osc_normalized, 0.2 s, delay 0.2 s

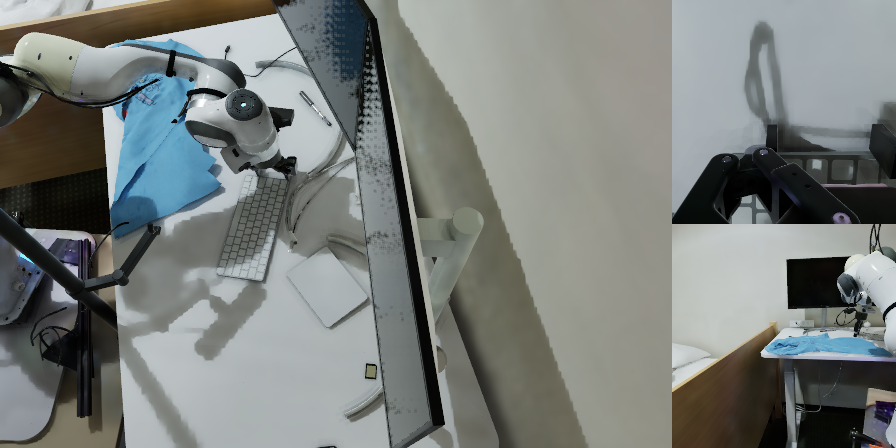R 695 226 8, 5 17 -98, 99 -12 3, 70. Camera 897 -507 1156, -3 46 -89, 100 5 -1

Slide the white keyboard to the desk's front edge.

[-0.013, -0.042, 0.000, 0.000, 0.014, 0.014, -0.60]
